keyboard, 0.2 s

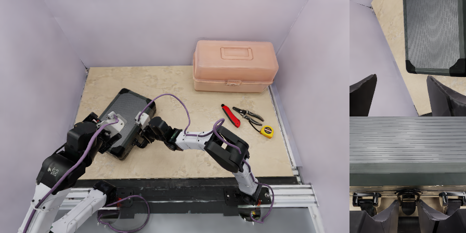R -171 874 377, -78 47 40, 46 1 89, 27. L -293 635 287, -3 56 83, 66 63 -41, 73. Camera 925, -1 88 47, 100 1 0

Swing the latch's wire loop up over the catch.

R> x11 L> x1
